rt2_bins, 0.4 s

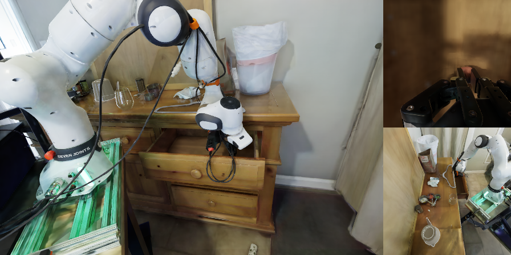R 572 61 -218, 18 28 -94, 51 79 33, 15. Camera 208 -583 347, 24 85 -46, 94 -32 -11

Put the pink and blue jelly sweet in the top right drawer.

0 128 128 128 128 128 128 255
